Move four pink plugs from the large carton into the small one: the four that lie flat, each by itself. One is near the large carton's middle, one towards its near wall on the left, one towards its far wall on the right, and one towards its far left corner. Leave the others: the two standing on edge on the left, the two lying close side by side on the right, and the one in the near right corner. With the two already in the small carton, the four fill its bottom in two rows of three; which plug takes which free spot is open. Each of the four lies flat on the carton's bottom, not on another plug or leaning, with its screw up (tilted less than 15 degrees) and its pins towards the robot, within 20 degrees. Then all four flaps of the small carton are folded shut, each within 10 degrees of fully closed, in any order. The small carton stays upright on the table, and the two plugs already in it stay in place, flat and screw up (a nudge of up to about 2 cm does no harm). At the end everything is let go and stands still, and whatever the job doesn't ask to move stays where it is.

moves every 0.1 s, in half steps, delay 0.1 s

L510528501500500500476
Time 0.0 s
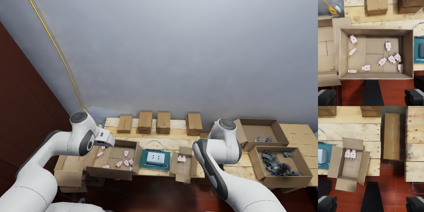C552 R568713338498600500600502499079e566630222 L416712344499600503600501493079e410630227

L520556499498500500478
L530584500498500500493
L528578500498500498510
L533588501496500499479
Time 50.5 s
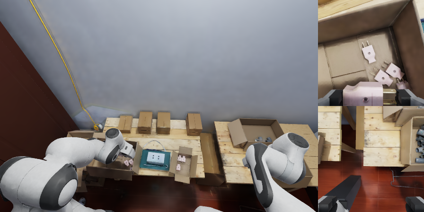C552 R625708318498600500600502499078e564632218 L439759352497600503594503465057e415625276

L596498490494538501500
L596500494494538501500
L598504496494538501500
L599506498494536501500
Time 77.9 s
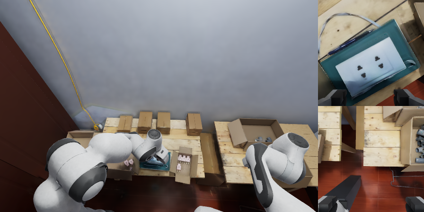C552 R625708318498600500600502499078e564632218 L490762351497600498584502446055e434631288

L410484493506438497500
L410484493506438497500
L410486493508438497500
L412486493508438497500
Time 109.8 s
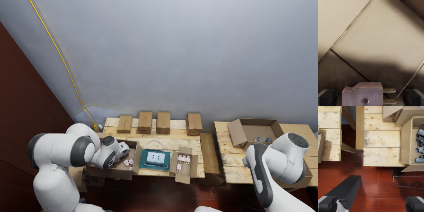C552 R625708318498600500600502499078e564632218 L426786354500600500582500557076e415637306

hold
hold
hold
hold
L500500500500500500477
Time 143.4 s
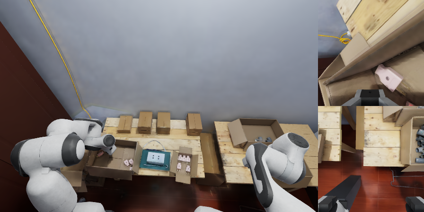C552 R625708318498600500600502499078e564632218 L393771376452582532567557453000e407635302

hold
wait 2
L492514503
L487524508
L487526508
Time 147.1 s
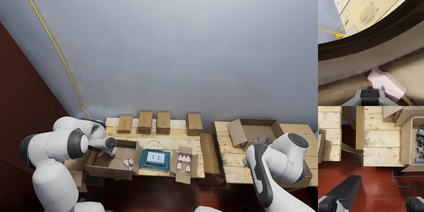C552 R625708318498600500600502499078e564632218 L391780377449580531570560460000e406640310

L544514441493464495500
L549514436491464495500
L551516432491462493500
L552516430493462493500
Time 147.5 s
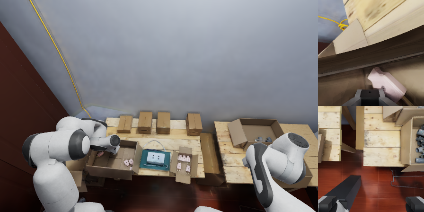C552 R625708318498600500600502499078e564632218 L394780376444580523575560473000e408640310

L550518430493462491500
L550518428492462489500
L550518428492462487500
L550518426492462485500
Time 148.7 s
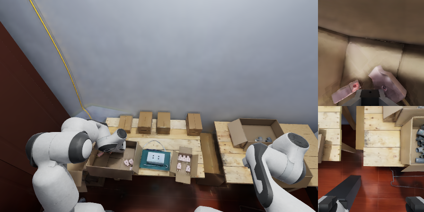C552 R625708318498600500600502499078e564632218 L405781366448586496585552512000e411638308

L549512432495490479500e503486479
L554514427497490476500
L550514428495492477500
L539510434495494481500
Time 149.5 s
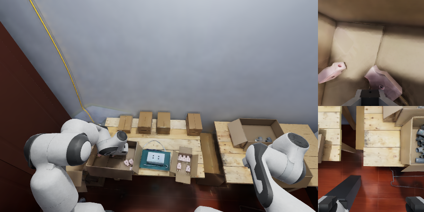C552 R625708318498600500600502499078e564632218 L412782360456590496589544515000e412637306

L531506447496496484500
L527506452496496486500
L524504456496496488500
L520504459496494488500
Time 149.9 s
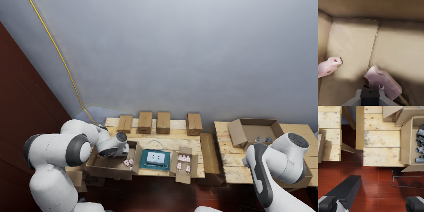C552 R625708318498600500600502499078e564632218 L414782359458591496590542515000e412636305

L518504459494494489500
L500500500500500500500
hold
hold
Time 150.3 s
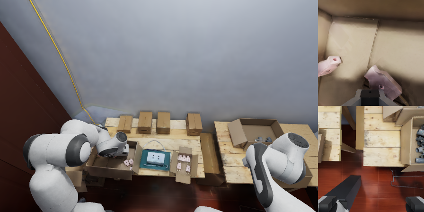C552 R625708318498600500600502499078e564632218 L414782359459591496590541515000e412636305

hold
hold
hold
hold
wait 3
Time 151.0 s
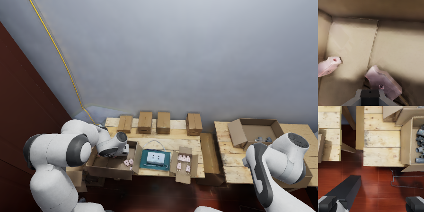C552 R625708318498600500600502499078e564632218 L414782359458591496590542515000e412636305

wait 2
L500486498497498492500
L502472498496494488500
L502456500496500484514
L505440503496506484507
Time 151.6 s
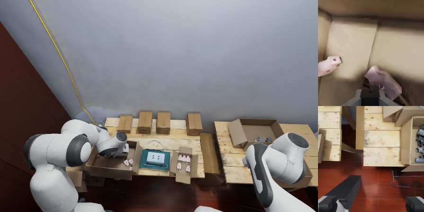C552 R625708318498600500600502499078e564632218 L414782359460591495590541515000e412636305

L505440503497518478519
L506446499498530474511
L505458493498536470524
L502468488498540470517
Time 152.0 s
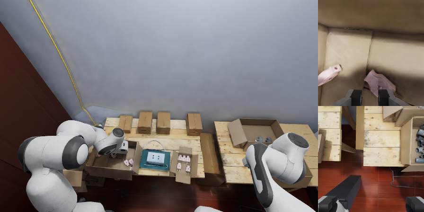C552 R625708318498600500600502499078e564632218 L415777362468595496594532505021e411634302

L504474485498540470525
L506476487498540470515
L506476489498542470525
L507474491498542470516
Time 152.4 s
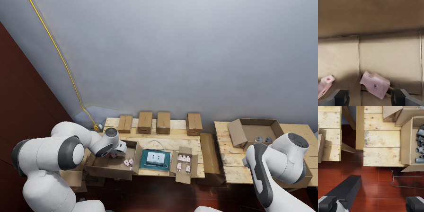C552 R625708318498600500600502499078e564632218 L416777362482598499597518484050e408633300

L505474493500542470526
L503474493500542470515
L499478490501530480510
L496480488503516490500
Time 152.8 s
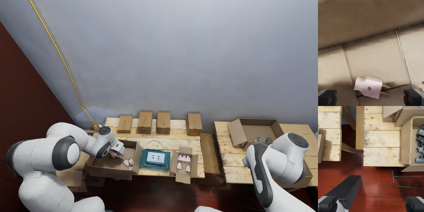C552 R625708318498600500600502499078e564632218 L418776363497600498593502463077e404633299

L496484486503506495500
L502484488
L502484488
L500484488
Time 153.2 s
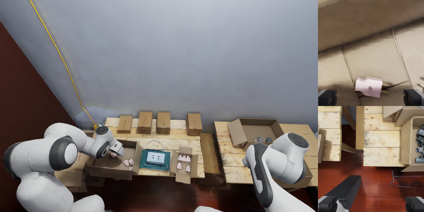C552 R625708318498600500600502499078e564632218 L418775363499600499591500459077e403633298

L494484487
L492486489
L493488493
L495492497
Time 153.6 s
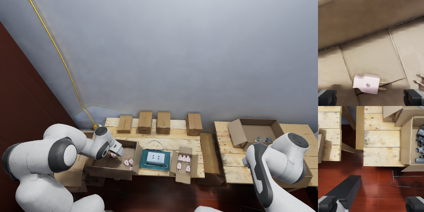C552 R625708318498600500600502499078e564632218 L418774362501600499591499459077e403632297

hold
hold
L503504504
L503506504
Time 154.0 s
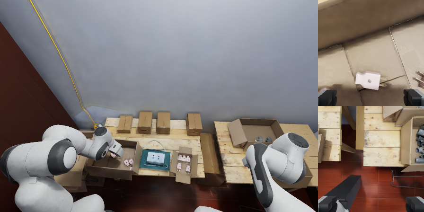C552 R625708318498600500600502499078e564632218 L417773361500600500591500459077e404631295

L503506504
L503506504
L503506504
L503504504
L503504504
L503504504
L503504504
L503504504
L503504504
L503504504
L503504504
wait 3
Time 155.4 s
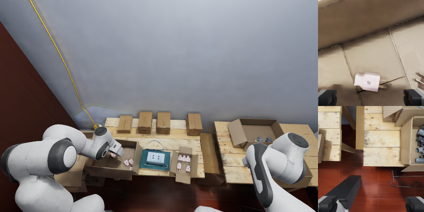C552 R625708318498600500600502499078e564632218 L417773362501600500591499459077e404632296

hold
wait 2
L497512496503512504500
L497524494503524508500
L499536494505528509500
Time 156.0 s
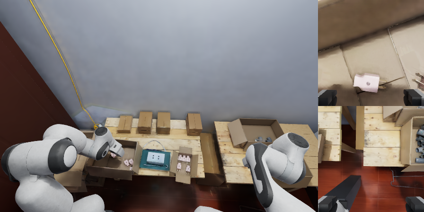C552 R625708318498600500600502499078e564632218 L418774362500600500590500456077e404632297

L501544496505526507500
L504538497505516503500
L502534502502508502500
L501528504
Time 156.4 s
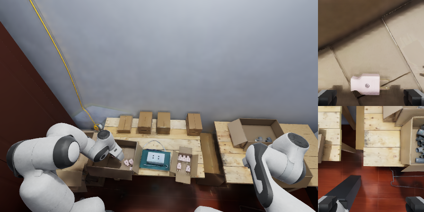C552 R625708318498600500600502499078e564632218 L418779360496600501584504445077e404634301

L499524506
L501520506
L501520504
L501520504
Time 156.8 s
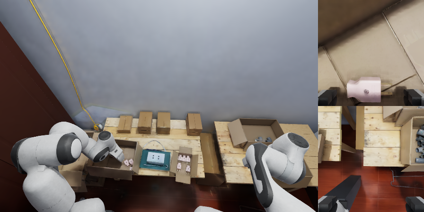C552 R625708318498600500600502499078e564632218 L417782360496600501583504445077e403636304

L501518504
L503516504
L503512504
L503508504
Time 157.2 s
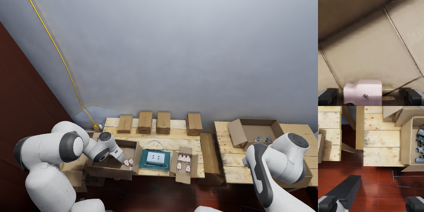C552 R625708318498600500600502499078e564632218 L417785360495600501583504445077e404638307

L501504504
L501502504
hold
hold
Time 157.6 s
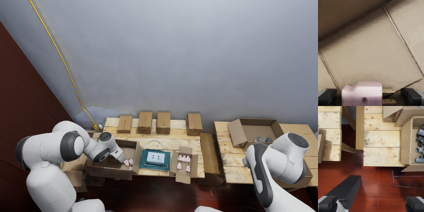C552 R625708318498600500600502499078e564632218 L418786360495600501583504445077e404639308

hold
hold
hold
hold
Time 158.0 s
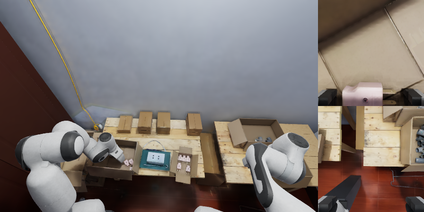C552 R625708318498600500600502499078e564632218 L418786361496600502583505445077e403639308

hold
hold
L500500500500500500476
L500500500500500500476
L500500500500500500489
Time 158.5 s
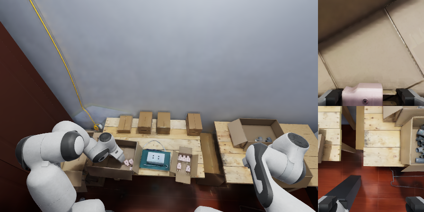C552 R625708318498600500600502499078e564632218 L418786361496600502583505445061e403639308

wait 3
L500470500500500500506
L500442500
L500400498
L495360493
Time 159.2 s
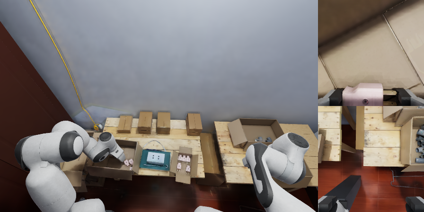C552 R625708318498600500600502499078e564632218 L419784362498600503584504446057e403638306

L505350479499508504500
L517358461499512508500
L540396446497520510500
L562434440495526509500
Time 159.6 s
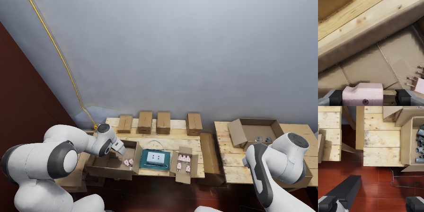C552 R625708318498600500600502499078e564632218 L423766366500600504583502444057e407630292

L561462445495526507500
L567482450494526503500
L570492455492528501500
L576496456492528501500
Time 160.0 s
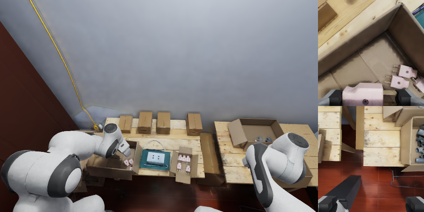C552 R625708318498600500600502499078e564632218 L435760362499600505575504434057e415626283

L553496462492522503500
L558496465494522501500
L562496469494522501500
L575496471492526501500
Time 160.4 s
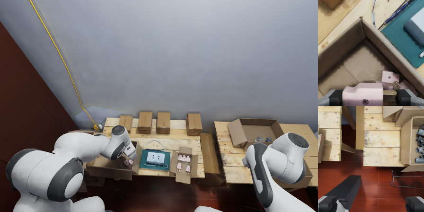C552 R625708318498600500600502499078e564632218 L446760359499600505567504426057e418626282

L557496475492520501500
L563498477492522501500
L569502478492522501500
L581506474490526501500
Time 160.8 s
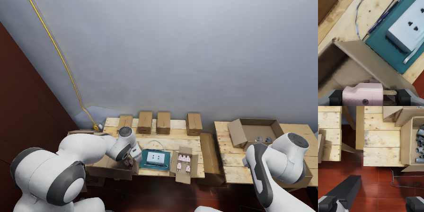C552 R625708318498600500600502499078e564632218 L457758356500600505560504420057e420626282

L562508479490520501500
L566508478490520501500
L570508480490520501500
L581508476492524501500
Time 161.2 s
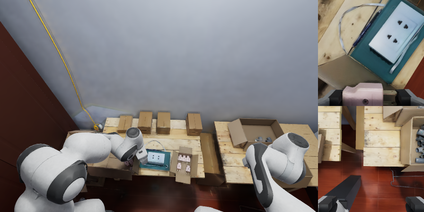C552 R625708318498600500600502499078e564632218 L468758355501600504550503414057e420627284

L564506479492518501500
L568506478492518501500
L570506480492520503500
L582506478493524505500
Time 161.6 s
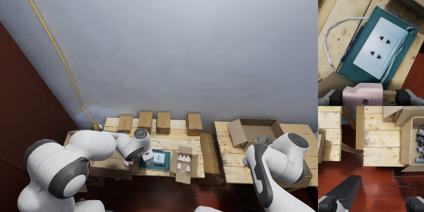C552 R625708318498600500600502499078e564632218 L479758353503600504541502409057e421629289

L564506480493518505500
L568506480492520503500
L570506482492522503500
L580506480493524505500
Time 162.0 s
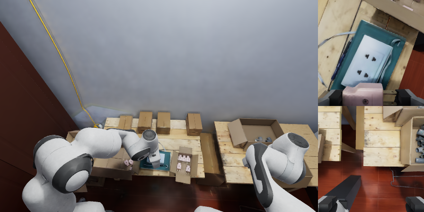C552 R625708318498600500600502499078e564632218 L490759351503600503531502405057e423631293

L560504483493518505500
L566504482495518505500
L570504484495522505500
L580504482495524505500
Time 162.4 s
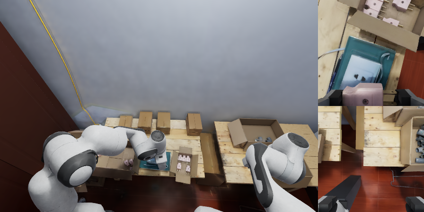C552 R625708318498600500600502499078e564632218 L501759349503600502521501402057e425634298

L560506485495518505500e528520526
L566506484495518505500e532524528
L569506486497522507500
L581504484497526507500
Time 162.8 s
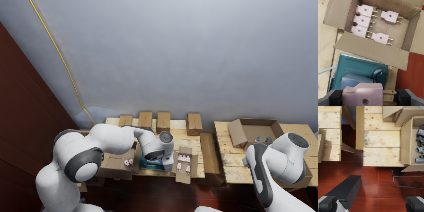C552 R625708318498600500600502499078e564632218 L512759347504600501512501401057e429637302

L561502489497522507500
L567502488497522507500
L569502490497524505500
L581502488497528505500
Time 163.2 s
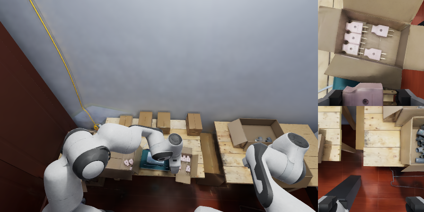C552 R625708318498600500600502499078e564632218 L524759345503600501503501400057e434641306

L563500491497524505500
L563508491497524505500
L560512493497526507500
L558512494497526507500
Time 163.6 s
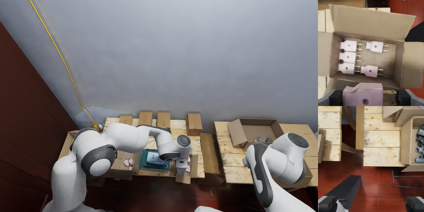C552 R625708318498600500600502499078e564632218 L534760343503600501493502400057e439645309

L546508493497522505500
L530516496497516505500
L514520498497512505500
L504522501497510505500
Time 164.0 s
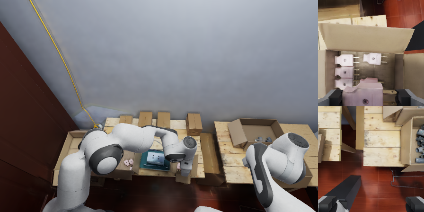C552 R625708318498600500600502499078e564632218 L541763342503600501487501401057e443650312

L502520500499508504500
L504516499499508504500
L506512497498508502500
L508510497498506502500
